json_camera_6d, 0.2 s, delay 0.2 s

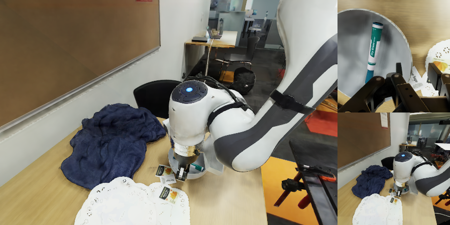R 57 201 560, 5 71 70, -31 68 -66, 42. Camera 566, 1 -83 -56
{"arm": {"position": [0.057, 0.201, 0.560], "rotation": [0.949, 0.184, -0.255, -0.310, 0.681, -0.663], "gripper": 0.042}}

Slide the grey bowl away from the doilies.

{"arm": {"position": [0.057, 0.220, 0.583], "rotation": [0.950, 0.182, -0.255, -0.309, 0.679, -0.666], "gripper": 0.042}}
